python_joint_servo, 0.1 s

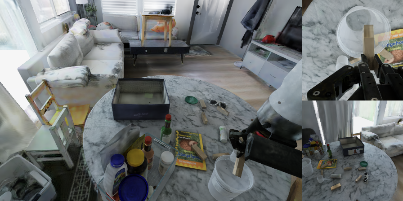R joints 2 -29 14 -160 -5 135 83, 362 66 212, 8 -16 -98, 91 42 1, 15. Camera 371 443 586, 57 -55 -61, -66 -75 5
arm.servo_j([0.042, -0.509, 0.244, -2.791, -0.087, 2.352, 1.453])
arm.gripper.move(0.015)

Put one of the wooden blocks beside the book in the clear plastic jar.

arm.servo_j([0.014, -0.474, 0.283, -2.883, -0.162, 2.557, 1.529])
arm.gripper.move(0.000)
